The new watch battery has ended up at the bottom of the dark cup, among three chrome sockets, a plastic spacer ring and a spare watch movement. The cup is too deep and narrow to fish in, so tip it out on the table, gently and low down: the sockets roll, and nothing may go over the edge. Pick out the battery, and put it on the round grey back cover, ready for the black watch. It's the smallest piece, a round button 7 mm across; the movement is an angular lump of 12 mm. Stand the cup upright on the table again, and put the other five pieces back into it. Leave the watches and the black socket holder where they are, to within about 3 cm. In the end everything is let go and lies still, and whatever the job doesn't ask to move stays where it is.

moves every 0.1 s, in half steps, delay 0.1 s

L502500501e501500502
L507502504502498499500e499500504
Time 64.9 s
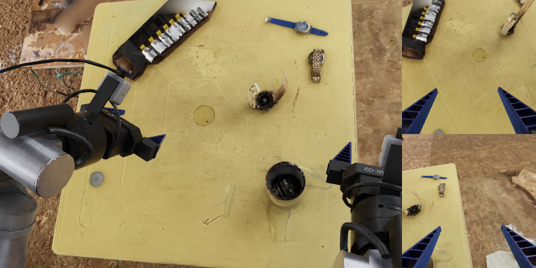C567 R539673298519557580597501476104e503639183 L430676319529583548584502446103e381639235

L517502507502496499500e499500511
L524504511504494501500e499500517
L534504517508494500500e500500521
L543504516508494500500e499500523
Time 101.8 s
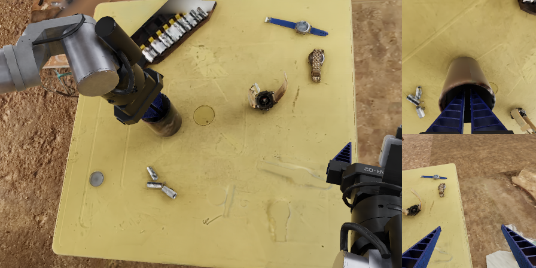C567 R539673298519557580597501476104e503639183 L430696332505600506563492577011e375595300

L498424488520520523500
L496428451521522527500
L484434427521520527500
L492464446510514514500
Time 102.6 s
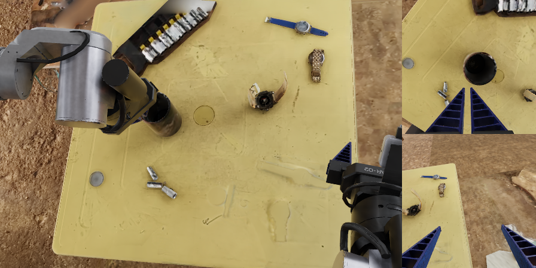C567 R539673298519557580597501476104e503639183 L428678323488597522577495563011e375587303

hold
L495516491501500504500e506510500
L484558469504502511500e520538496
L476604436505504517500e534568489
L472626410506506519500e542586481
L478618402509512516500e544588472
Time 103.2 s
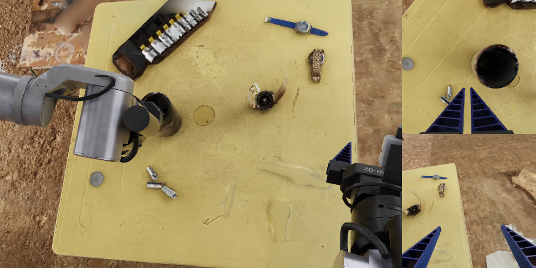C567 R539673298519557580597501476104e503639183 L425692315480594527579498562011e379595302

L490592411509512510500e537574470
L495556437504508505500e522546477
L497522476e507518489
L497504497
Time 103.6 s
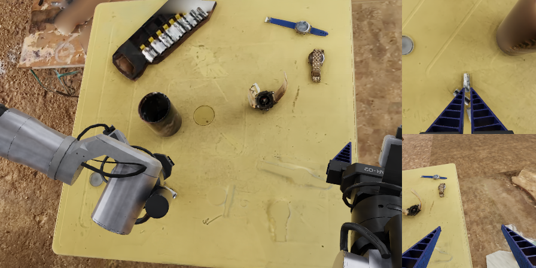C567 R539673298519557580597501476104e503639183 L423708300477591533583500556011e386608297

hold
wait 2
L499504502500500500509
L499506502500500500509
L499508502500500500506
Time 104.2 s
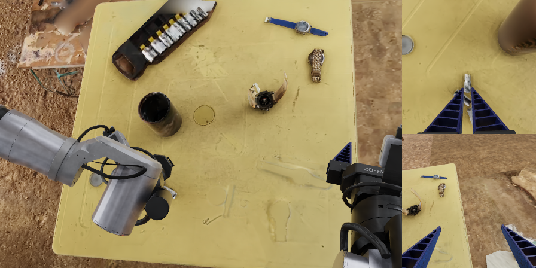C567 R539673298519557580597501476104e503639183 L423709300477591534582500557017e386609296

L499508502
L497508503
L497508503
L499508502
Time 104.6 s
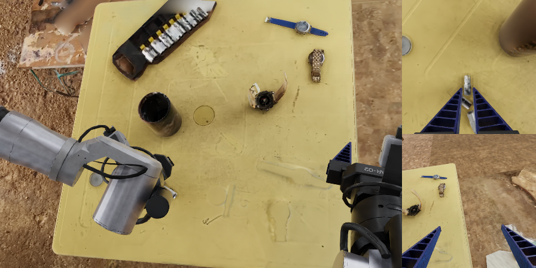C567 R539673298519557580597501476104e503639183 L423710300477591534582500557020e386609296

L499508502
L499508502
L497510503
L499510502
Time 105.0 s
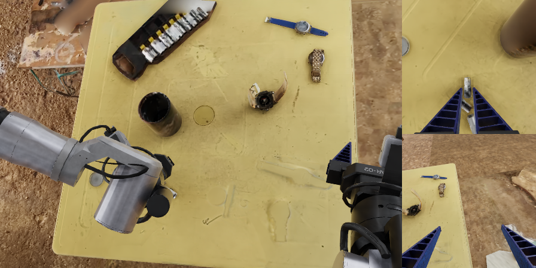C567 R539673298519557580597501476104e503639183 L422712301477591534582500557020e386610296

L499506502
hold
hold
hold
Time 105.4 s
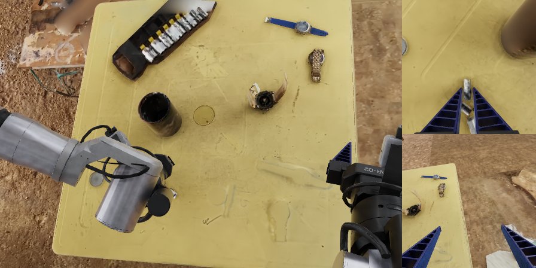C567 R539673298519557580597501476104e503639183 L422713301477591534582500557020e386610296

hold
L500500500500500500480
L500500500500500500480
L500500500500500500490
L500500500500500500490
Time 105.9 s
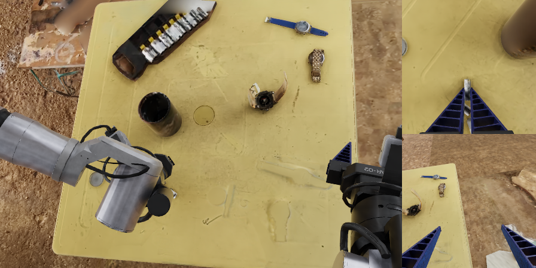C567 R539673298519557580597501476104e503639183 L422713301477591534582500557011e386610296

L500500500500500500490
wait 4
L501482502
L501464504
L508440520495488491490
L511426530488476483490
L515420548488472481490
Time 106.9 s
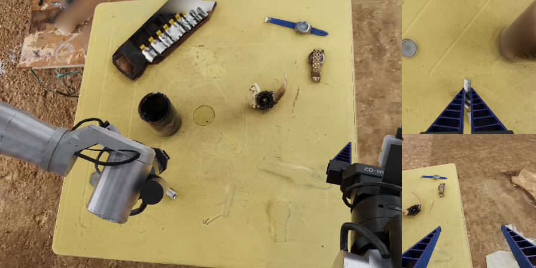C567 R539673298519557580597501476104e503639183 L422705303478593528579500562011e382604298

L517424549488470481490
L518430559488470481490
L517434564488472481490
L516438573488470483490
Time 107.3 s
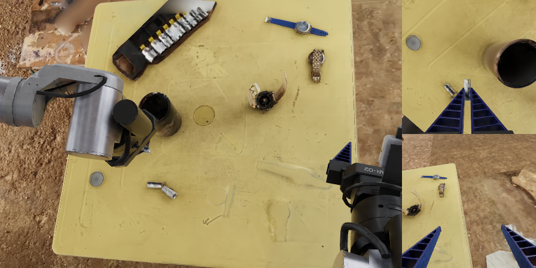C567 R539673298519557580597501476104e503639183 L425690312486598513564498577011e374592301

L517442574488468483490
L518446578490468482490
L516448579488468483490
L509470550495482489490
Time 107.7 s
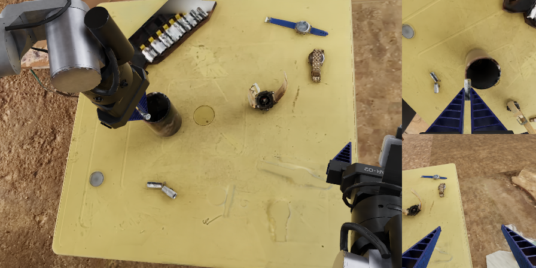C567 R539673298519557580597501476104e503639183 L428679326497600501545500589011e372586302

L501490523501494498490
hold
hold
L504526505e508516500
L510586512499500498490e530552497
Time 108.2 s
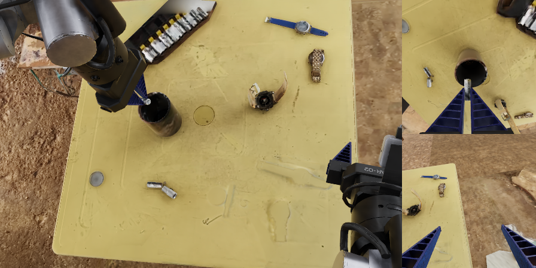C567 R539673298519557580597501476104e503639183 L429677331500600500540500591011e373586302

L507634508e543580491
L494618500e538568486
L491554499e517530493
L496510501
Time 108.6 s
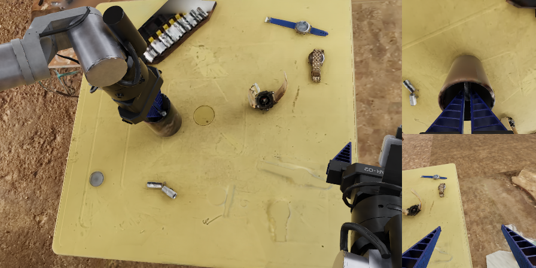C567 R539673298519557580597501476104e503639183 L430698332501600500541500591011e379597301

hold
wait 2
L501494502501500502514
L501490502501500502505
L501470502500484500500
